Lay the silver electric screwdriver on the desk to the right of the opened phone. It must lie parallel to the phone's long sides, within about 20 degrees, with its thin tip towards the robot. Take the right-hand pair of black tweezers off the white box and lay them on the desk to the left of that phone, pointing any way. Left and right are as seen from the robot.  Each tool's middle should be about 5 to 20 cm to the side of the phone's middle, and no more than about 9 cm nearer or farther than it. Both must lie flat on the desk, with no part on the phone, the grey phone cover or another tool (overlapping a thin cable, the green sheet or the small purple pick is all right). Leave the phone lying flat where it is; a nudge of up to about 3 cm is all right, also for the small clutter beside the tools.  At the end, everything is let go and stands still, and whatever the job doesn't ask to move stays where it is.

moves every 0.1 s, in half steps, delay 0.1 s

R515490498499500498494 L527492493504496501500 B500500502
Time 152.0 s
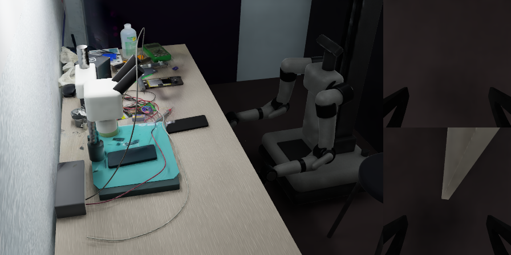C533 R509858767425565490471480593089e626807792 L553863633436568464471523593089e662807679

R528478498497500495494 L555482483506490502500
R536476498496500493487 L576484474506486502500
R539482501496500491490 L581490478504488499500
R540484499496500491495 L576490483506488500500
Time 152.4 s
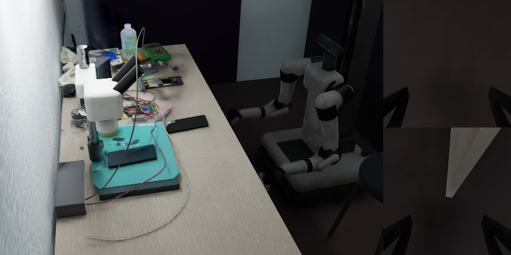C533 R515852765427567487469484594073e629808794 L564859630437568463464517592089e670810681

R540480499496498491490 L575486480506488502500e549516531
R541478502496500491490 L575484480506488502500e546514534
R541476502496500493494e530512498 L573488486506488500500
R542478500496500493489e529512494 L572488488508488500500
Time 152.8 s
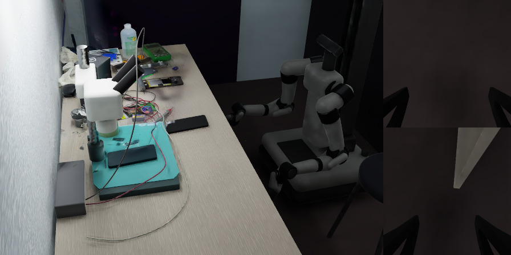C533 R523846763431570483466489594063e634809796 L579855625439568459455513589089e680812686

R542478500496500491489 L571482485508488502500
R540476499496500491494 L571484485508490502500
R538472499496500493490 L570486487508490502500
R540476497496500491490 L570486487508488502500
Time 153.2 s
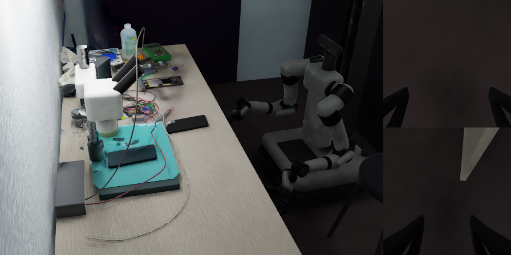C533 R531840762435573481465493593047e638811796 L593851621441569458448508585089e687813690

R540482499496500491494 L565486490508490502500
R525488501497500495500 L541492495506494500500
R520492502497500495489 L535494496504494499500
R520492502498500493489 L531490494504494501500
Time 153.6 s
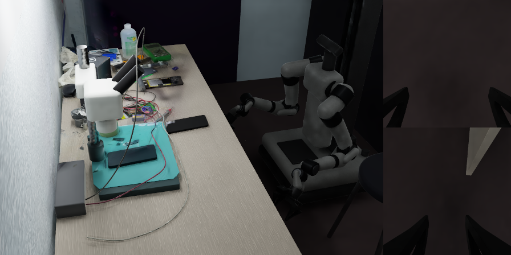C533 R537836761438575478464497593036e641811796 L603849620443570457443503582089e692813694

R518490501497502495495 L534488491504494501500
R515492500 L526494497
R514496502 L521494498502498501500
R512498503499500496500e500498506 L518496497
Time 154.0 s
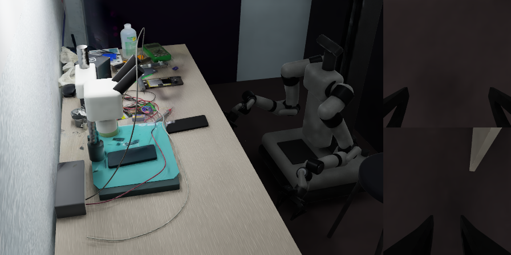C533 R540833760440576476463500593030e641811796 L609848618444571456440502580089e694813696

R510498503e498498508 L515496498502498501500
R506496508 L515494498
R505494506 L515494498502498501500e514496496
R505496506501502498500 L515494498502498501500e514496494
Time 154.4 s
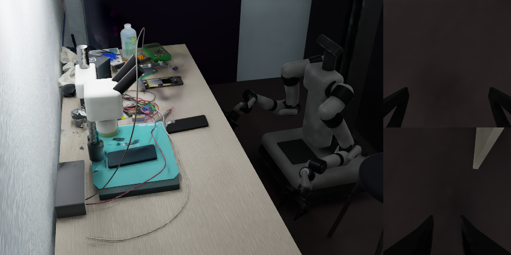C533 R542832760441577476463501593030e642811796 L611847618444571457439499579089e695813697

R505500506 L512496495
R500502506 L507498498
R498502506
R500504506
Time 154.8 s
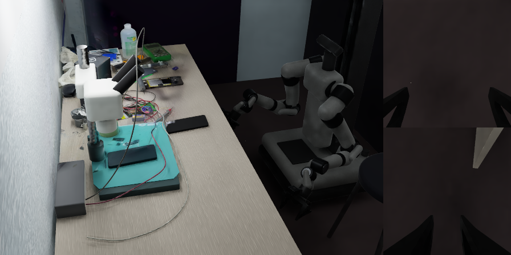C533 R542832760441577476463501593030e642811796 L612847617444571457438499579089e696812696

R499504504
R501504502
hold
hold
R499488502e500486500 L501486498e498486499
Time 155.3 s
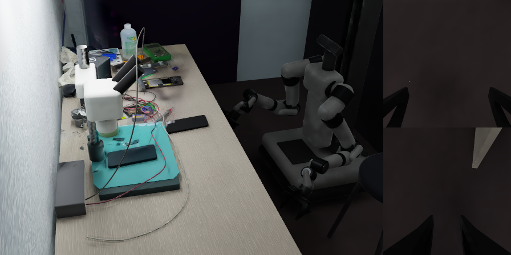C533 R542832760441577476463501593030e642811796 L612846617444571457438500579089e697811696

R499472502e500472500 L500472500e498472499
R499460502e500462500 L500460500e498462499
R499456502e500458500 L500456500e498458499
R498456499e500456500 L501456498e498458499
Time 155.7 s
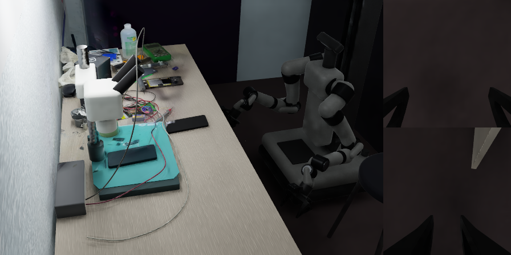C533 R542826760442578476463501593030e642806796 L612840617444571457438500579089e697806696

R498456499e500456500 L501458498e498456499
R498454499e500456500 L500458500e498456499
R498454499e500456500 L500456500e498456499
R498456499e500456500 L500458500e498458499
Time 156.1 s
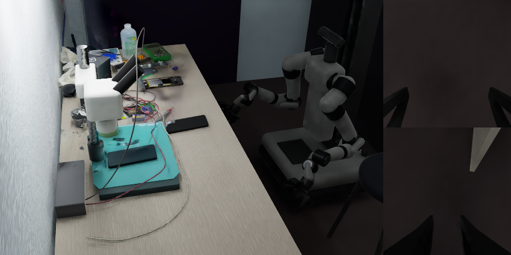C533 R542820760441578476463501593030e642799796 L612834617444571457438500579089e697800696

R498456499e499456502 L500458500e498458499
R498454499e500456500 L500458500e498458499
R498454501e500456500 L500458500e498456499
R498454501e499456502 L500456500e498456499
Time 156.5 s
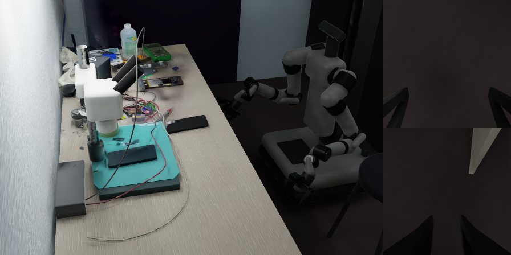C533 R543813760442578476463501593030e642793796 L612827617444571457438500579089e697793696

R498454501e499456502 L500458500e498456499
R498454501e500456500 L500458500e498456499
R498456499e500456500 L501456498e498456499
R498456499e500456500 L501458498e498458499
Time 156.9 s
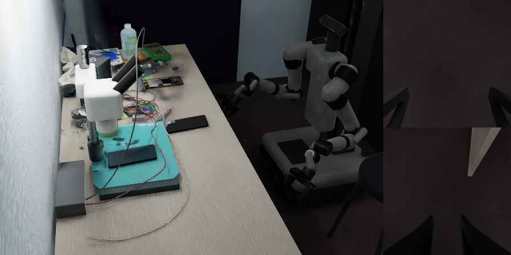C533 R542806760442578476463501593030e642785796 L612820617444571457438500579089e697786696

R498456499e500456500 L500458500e498458499
R498456499e499456502 L498458499e498458499
R498454499e500456500 L498458499e498456499
R498454501e500456500 L500458500e498456499
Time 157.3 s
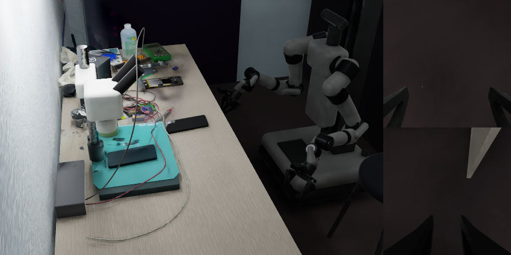C533 R542799760442578476463501593030e642779796 L612813617444571457438500579089e697779696

R498454499e500456500 L501456498e498456499
R498456501e500456500 L498456499e498458499
R498456501e499456502 L500458500e498458499
R498456499e500456500 L500458500e498458499
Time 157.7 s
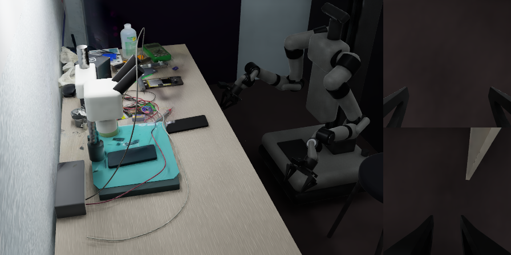C533 R542792760442578476464501593030e642771796 L612806617444571457438500579089e697772696

R498456501e500456500 L498458499e498456499
R498454499e500456500 L500458500e498456499
R498454499e500456500 L500456500e498456499
R498456499e500456500 L498458499e498458499
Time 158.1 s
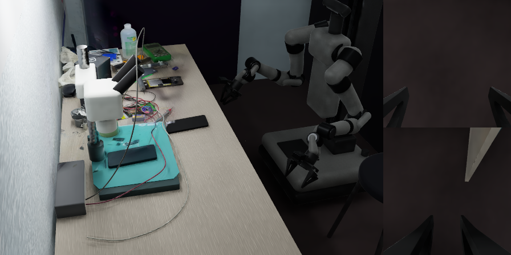C533 R542784760442578476464501593030e642764796 L612798617444571457438500579089e697764696

R498456499e499456502 L500458500e498458499
R498456499e500456500 L498458499e498458499
R498456501e500456500 L498458499e498456499
R498454499e500456500 L498456499e498456499
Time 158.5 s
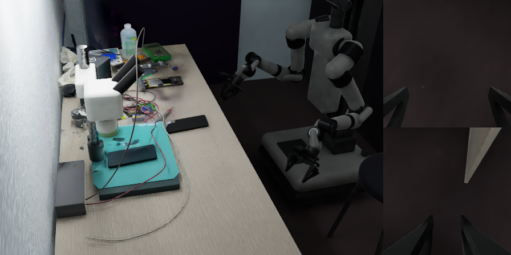C533 R542778760441578476464501593030e642758796 L612792617444571457438500579089e697758696

R498454499e499456502 L499456498e498456499
R498456499e499456502 L498456499e498458499
R498456499e500456500 L498456499e498458499
R498456501e500456500 L498458499e498458499
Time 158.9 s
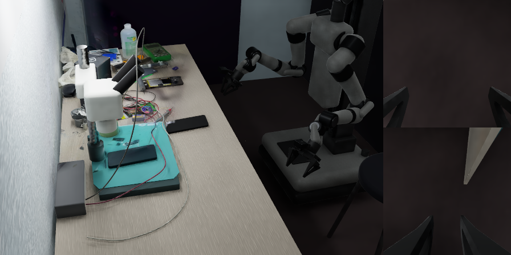C533 R542771760442578476463501593030e642750796 L612785617444571457438500579089e697751696

R498454499e500456500 L498458499e498456499
R498454501e500456500 L498456499e498456499
R498454501e499456502 L499456498e498458499
R498456499e499456502 L498456499e498458499
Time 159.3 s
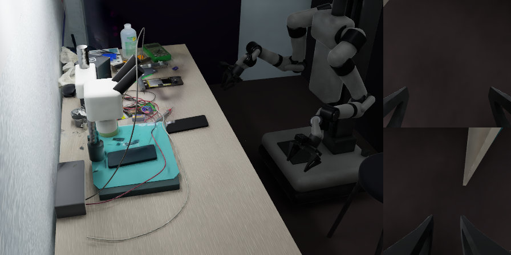C533 R542764760441578476464501593030e642743796 L612778617444571457438500579089e697744696

R498456501e500456500 L498456499e498458499
R498454501e500456500 L498458499e498456499
R498454501e499456502 L500458500e498456499
R498454499e499456502 L498456499e498458499
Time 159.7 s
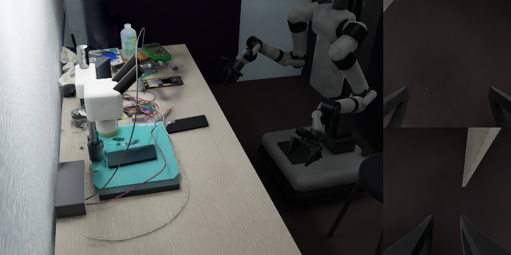C533 R542757760441578476464501593030e642736796 L612771617444571457438500579089e697737696

R498456501e500456500 L498456499e498458499
R498454499e500456500 L498458499e498456499
R498454499e500456500 L498456499e498456499
R498454499e499456502 L500456500e498458499
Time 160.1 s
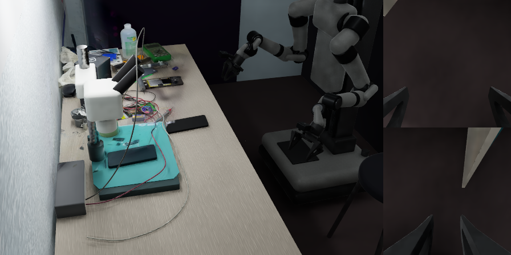C533 R542750760442578476464501593030e642730796 L612764617444571457438500579089e697730696

R498456499e499456502 L498456499e498458499
R498456501e500456500 L498458499e498458499
R498454501e500456500 L500458500e498456499
R498454501e499456502 L498456499e498456499
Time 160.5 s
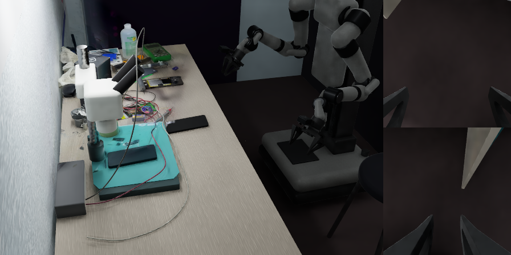C533 R542743760441578476464501593030e642723796 L612757617444571457438500579089e697723696

R498456499e500456500 L498456499e498456499
R498456501e500456500 L498458499e498456499
R498456499e499456502 L498458499e498458499
R498456499e500456500 L498456499e498458499
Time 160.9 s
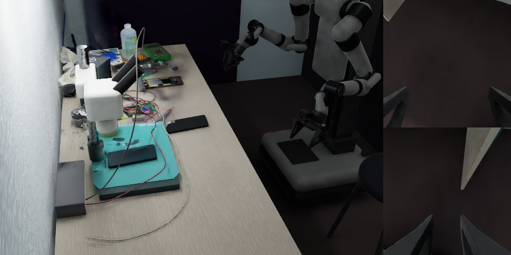C533 R542736760441578476464501593030e642716796 L612750617444571457438500579089e697717696

R498468499e500468500 L498468499e498470499
R498480499e499482502 L498482499e498482499
R498492499e500492500 L498494499e498494499
R498494501e500496500 Le498496499
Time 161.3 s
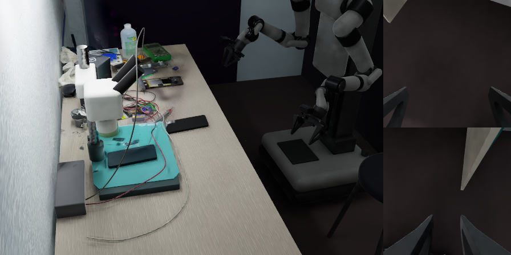C533 R543733760442578476463501593030e642712796 L612747617445571457438500579089e697713696

R498496501e500496500 Le498496499
R498496501e500496500 Le498496499
R498496501
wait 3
R500484500e500484500 L500484500e499484502
R500470500e500470500 L500470500e499470502
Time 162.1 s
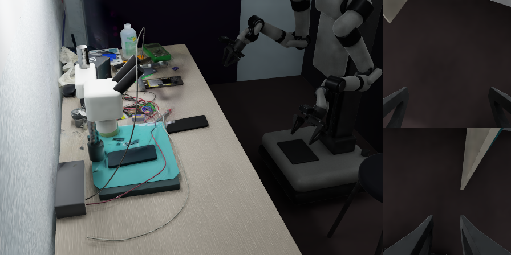C533 R542732760442578476464501593030e642711796 L613746617445571457438500579089e697711696

R500460500e500460500 L500460500e498460499
R500458500e500458500 L500456500e500458500
R500456500e500458500 L500456500e500458500
R498456499e500456500 L500458500e498458499
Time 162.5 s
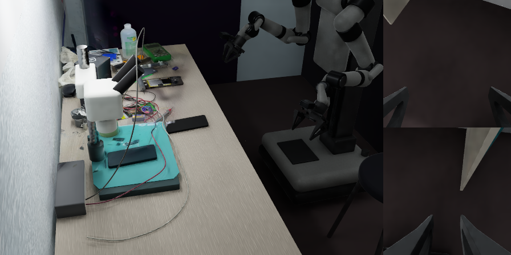C533 R542726760442578476464501593030e642705796 L613740617445571457438500579089e697706696

R500456500e500456500 L500456500e499456502
R500456500e502456501 L500456500e498456499
R500456500e502456501 L500456500e500456500
R500458500e500456500 L500458500e500456500
